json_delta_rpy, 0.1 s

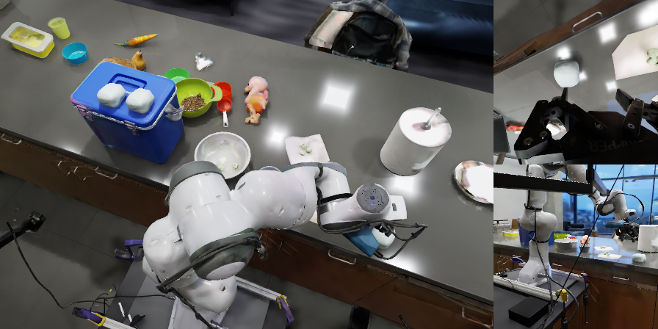R 365 -451 132, 30 -23 -93, 48 88 -7, 88. Camera -138 -203 1141, 49 16 -86, 32 -95 0

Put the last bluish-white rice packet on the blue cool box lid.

{"arm": {"position": {"x": -5.0, "y": -13.4, "z": -3.6}, "rotation": {"roll": 1.2, "pitch": 0.4, "yaw": 1.7}}}
